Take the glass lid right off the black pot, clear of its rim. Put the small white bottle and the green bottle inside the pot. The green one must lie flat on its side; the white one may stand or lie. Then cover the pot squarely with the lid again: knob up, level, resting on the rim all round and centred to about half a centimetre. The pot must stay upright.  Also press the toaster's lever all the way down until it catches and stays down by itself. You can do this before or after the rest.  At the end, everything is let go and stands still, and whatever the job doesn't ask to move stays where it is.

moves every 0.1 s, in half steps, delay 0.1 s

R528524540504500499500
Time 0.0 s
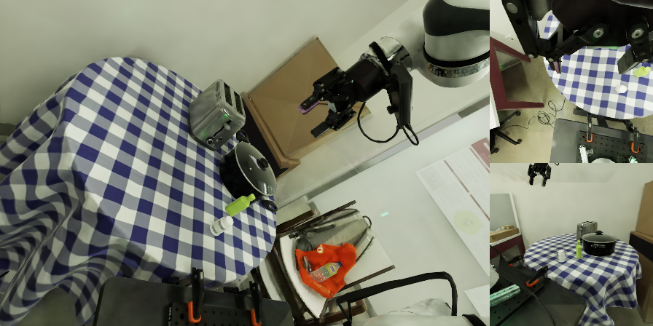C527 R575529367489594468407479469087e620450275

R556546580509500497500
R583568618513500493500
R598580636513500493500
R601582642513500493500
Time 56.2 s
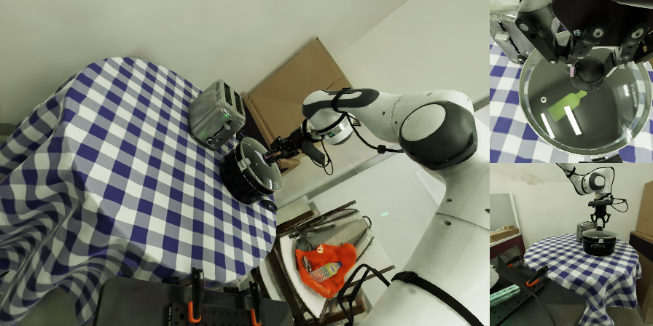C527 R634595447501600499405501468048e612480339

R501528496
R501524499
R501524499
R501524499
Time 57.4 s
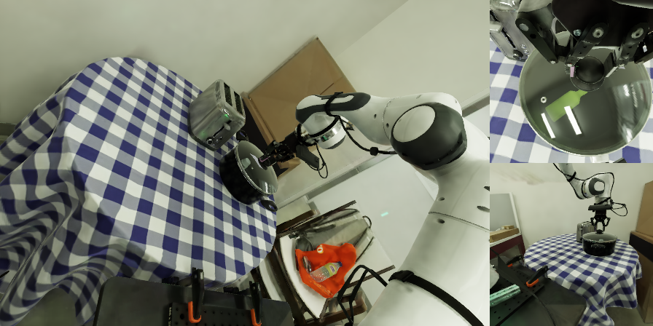C527 R635601447502600500405501468048e612483341

R499500496
R497498497
R499496499
R499496499
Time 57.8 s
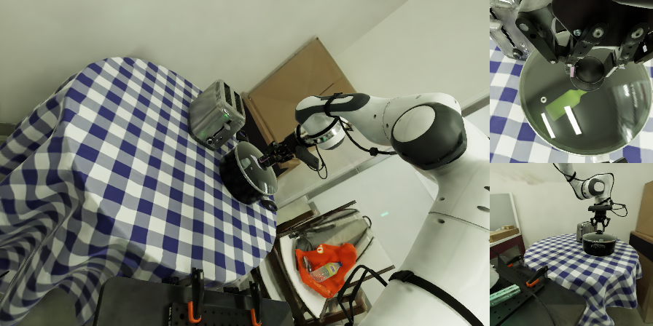C527 R635601447502600500405501468048e612483341

R499498499500500500525
R499498499500500500525
R499498499500500500525
R499502496500500500517
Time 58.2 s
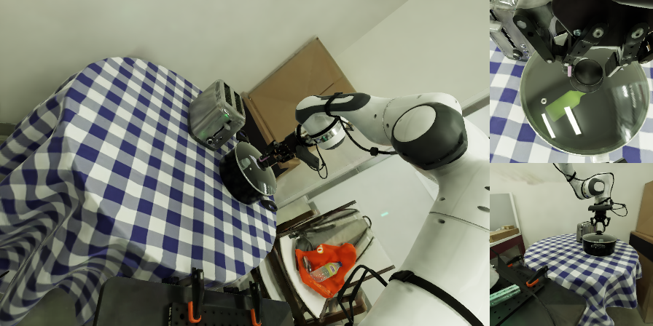C527 R635600448501600501405502468064e612482341

R500512492497500500508
R501516490
R500516492
R500512497
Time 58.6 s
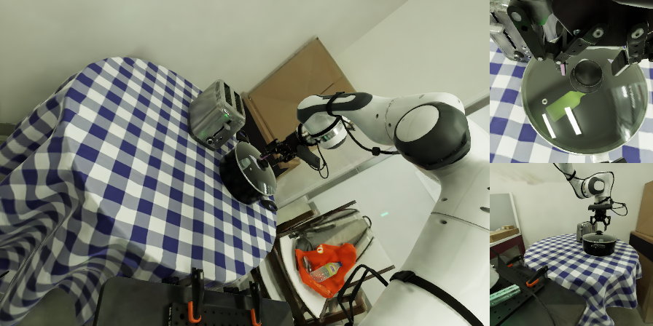C527 R635600447501600500405501468073e612482340

R500508500
R500506503
R501504504
R501502504
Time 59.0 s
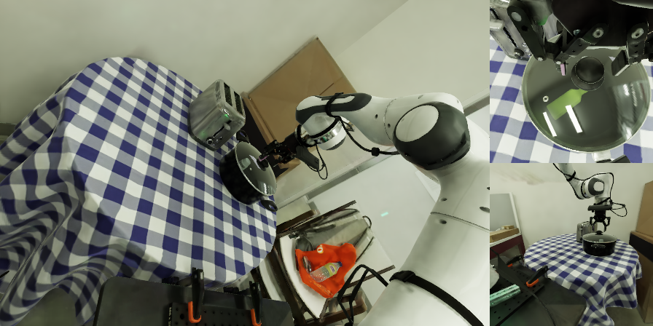C527 R635601446501600499405501468073e612482340

R500500506
R500500506
R501500507
R501500507
R500500506
R501500504
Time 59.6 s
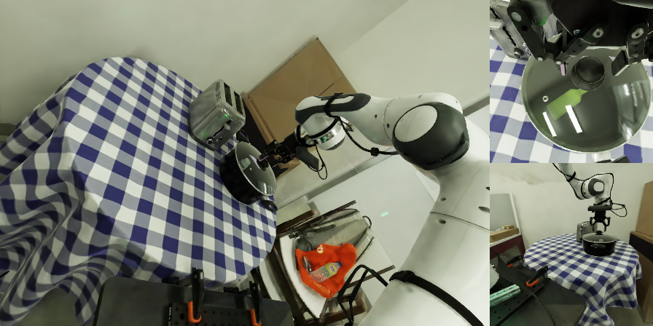C527 R635601446501600499405501468073e612482341

hold
hold
hold
hold
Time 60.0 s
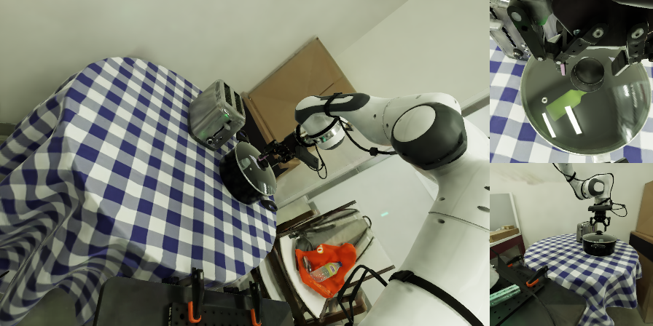C527 R635602447501600500405501468073e612482341

hold
R470460504503502500500
R438422508
R387412516511506503481
R349412514516512504481
R327434510520514506467
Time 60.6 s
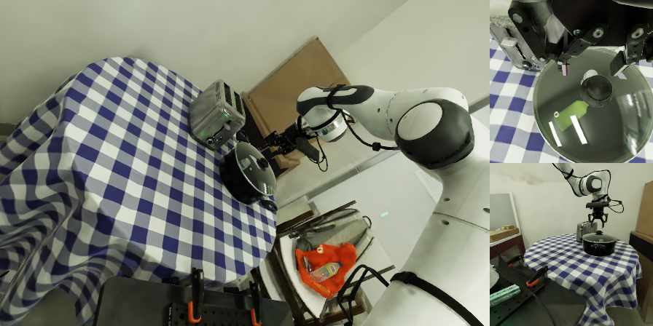C527 R622592452500600505405501468059e608480338

R325456507521516504477
R337478503523516506468
R350490502521518507478
R385506498516514507464
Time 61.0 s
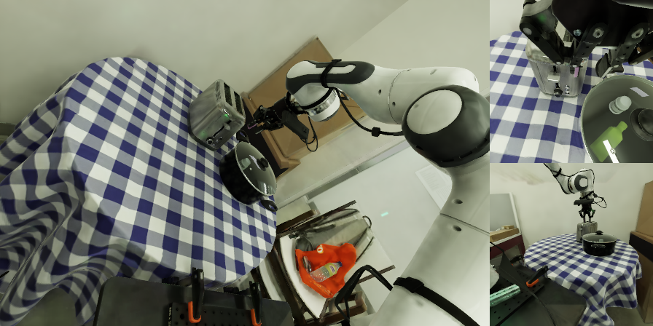C527 R599587456498599514404502472033e601478335

R417518495510510504471
R456518493504508501480
R484516493503508500490
R497510494503508500500
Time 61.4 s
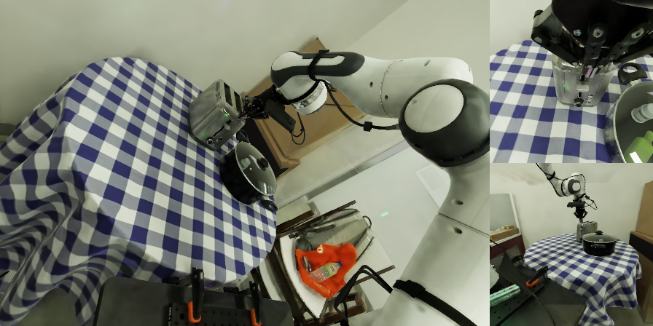C527 R585588456497598519403502475000e597478333

R500504494503506500500
R500500494
R499500493
R499500493
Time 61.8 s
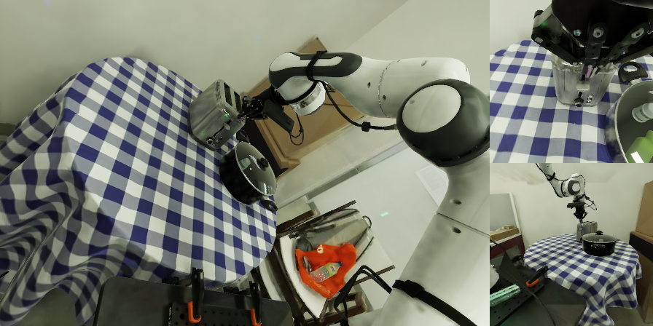C527 R585589456497598520403502477000e596479334

R497500491
R497498491
R497496491
R500494494
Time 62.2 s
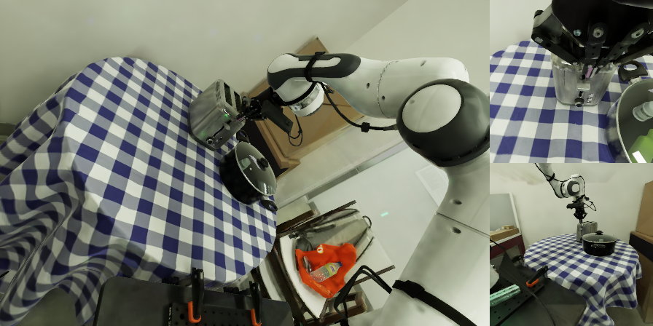C527 R585590456497598520402502478000e596478333

R501494496
R503494497
R503498497
hold
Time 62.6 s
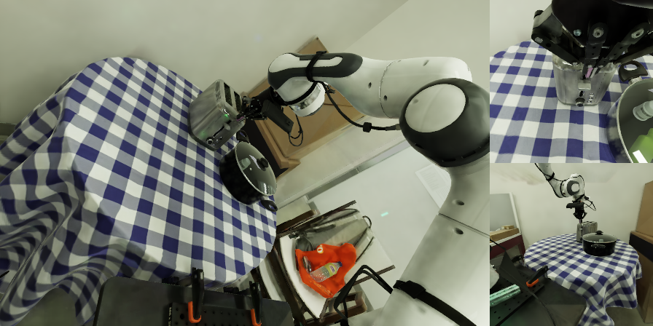C527 R585589455497598520402501478000e596478333

hold
hold
hold
hold
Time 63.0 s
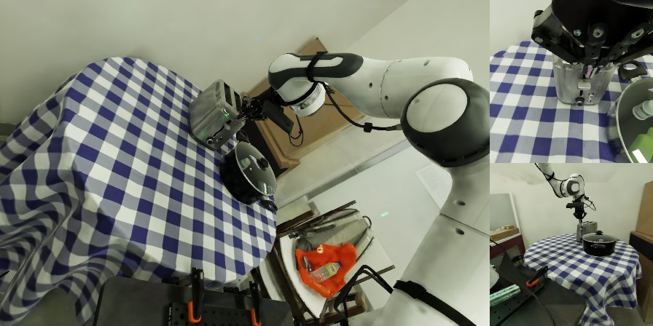C527 R585589455497598520402502478000e596478333

hold
R500506503
R500512503500502500500
R499516504
R499520507500504500500
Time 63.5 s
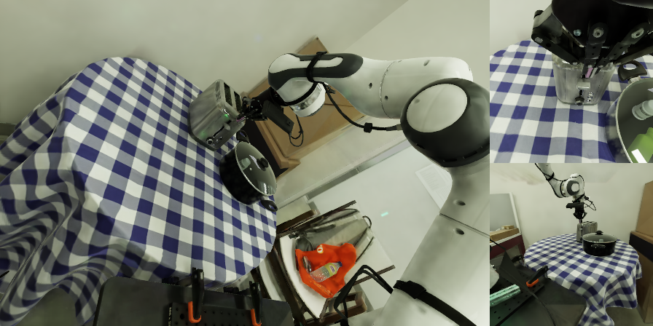C527 R585589455497598520403502478000e596478333

R497524508500506500500
R497526511501506501500
R496528513501506501500
R494528514501506501500
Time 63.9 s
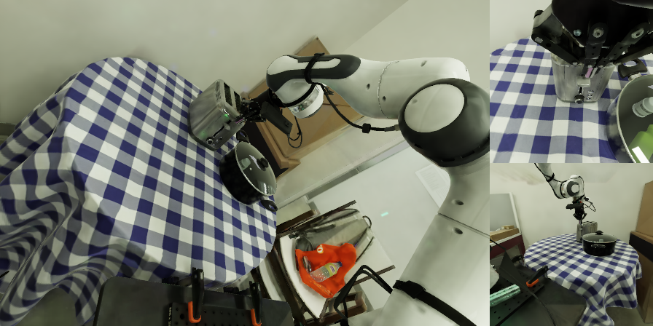C527 R586592454498598519402502479000e596478333

R494526514501506501500
R491526514501506501500
R491528517501506501500
R491526517501506501500
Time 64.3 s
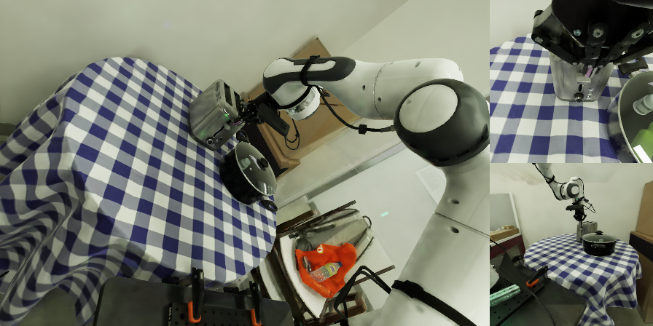C527 R586594454499598519402502481000e595480334

R491528517
R493528518
R493526518
R490526518
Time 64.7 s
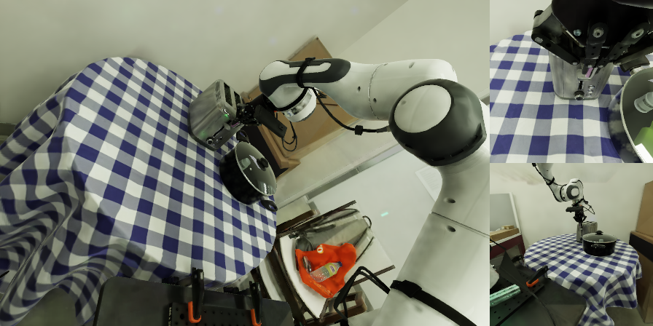C527 R586597454499598519402503482000e595481335

R490526518
R490526518
R490528518501504504500
R490528518503504506500
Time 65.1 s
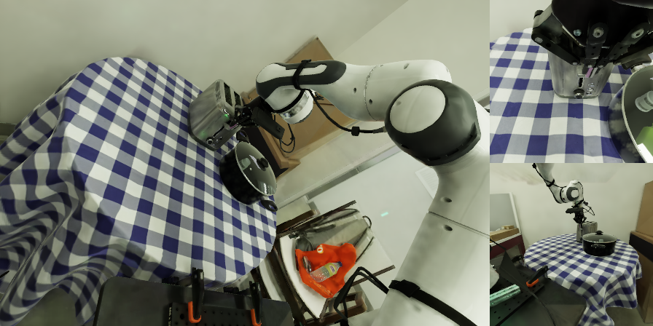C527 R586599454500598519402504482000e594482336

R490528518503504506500
R490528518503502506500
R491530517501502507500
R490532515500502506500
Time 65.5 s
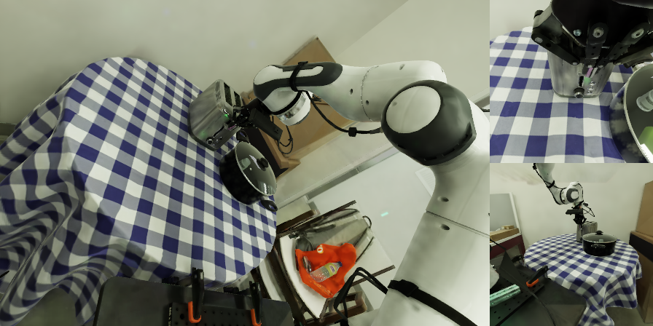C527 R586601454500598520402504482000e594483336

R490536515500502506500
R490540515500502506500
R490540515500502506500
R490542515500502506500
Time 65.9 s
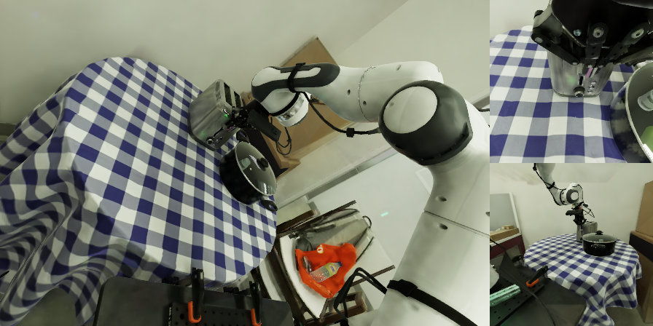C527 R586603454501598520402504483000e594483337

R491542514500502506500
R491540514500502506500
R491542514500502506500
R491542514499502507500
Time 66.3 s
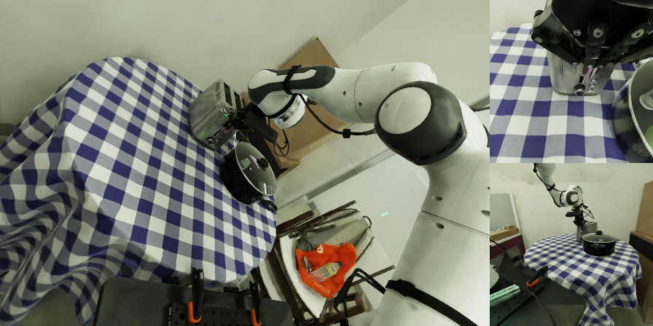C527 R586605454501598520402505483000e593485337

R491540514499502507500
R491542514499502507500
R491542517501502507500
R493542516500502506500
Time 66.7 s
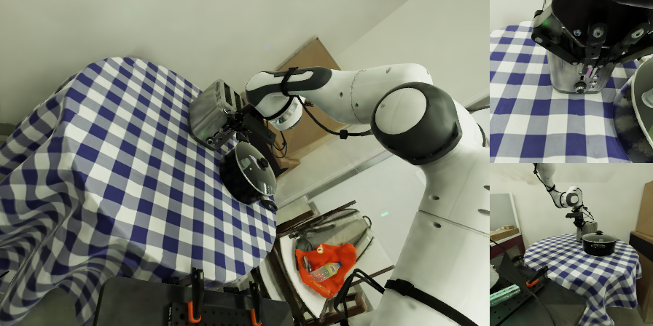C527 R586607454501598520401504483000e593486338

R493546516500500506500
R493548516500500506500
R493550516500500506500
R493552516500500506500
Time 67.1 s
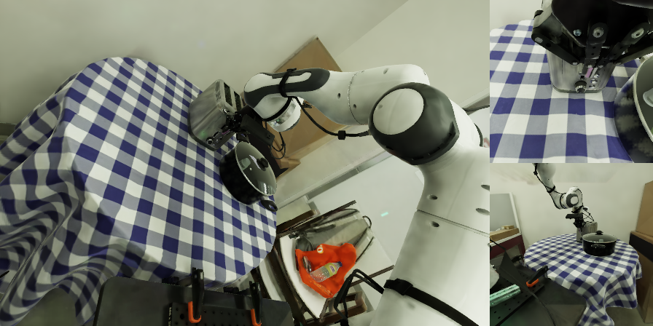C527 R586609454501598520401504483000e593487339

R493556516500500506500
R493554516500500506500
R493556516500500506500
R493556516499500507500
